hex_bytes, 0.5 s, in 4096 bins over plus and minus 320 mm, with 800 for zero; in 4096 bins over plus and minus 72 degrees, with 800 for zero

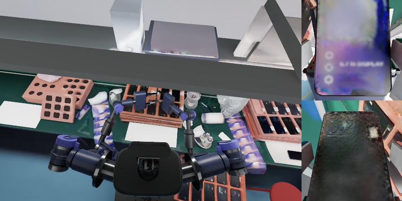R 96 1101 740, -53 34 78, -5 90 -43, 77. L 59 1082 703, 92 21 32, 5 -90 43, 77. Camera 1371, 2 85 53, 100 -3 0

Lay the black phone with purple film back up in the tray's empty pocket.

7FE7FE8037FE7FF7FF5957FD7F08018027FD7F2000
